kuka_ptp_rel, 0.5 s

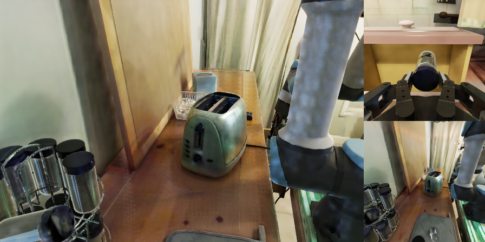R joints -274 -86 137 -140 -78 82, 160 -382 -33, 21 1 -98, -7 100 -1, 42. Camera 267 509 437, 27 -86 -44, -96 -29 -3

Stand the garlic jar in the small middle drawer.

PTP_REL {A1 -0.05, A2 10.95, A3 1.62, A4 -12.56, A5 0.00, A6 -0.05}
GRIP(1.6)
